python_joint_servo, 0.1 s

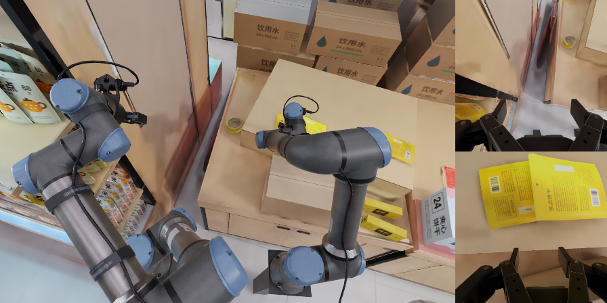R joints -77 -123 -105 -27 74 29, 681 -335 288, 30 -22 -93, -36 -93 11, 57. L joints -46 -55 -109 -85 70 40, 380 331 702, 48 -3 -88, -2 -100 2, 88. Camera -129 -18 1364, 53 2 -85, 6 -100 2
right.servo_j([-1.350, -2.146, -1.841, -0.467, 1.291, 0.515])
right.gripper.move(0.057)
left.servo_j([-0.806, -0.955, -1.911, -1.484, 1.217, 0.699])
left.gripper.move(0.088)

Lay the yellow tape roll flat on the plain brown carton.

right.servo_j([-1.294, -2.205, -1.714, -0.516, 1.360, 0.353])
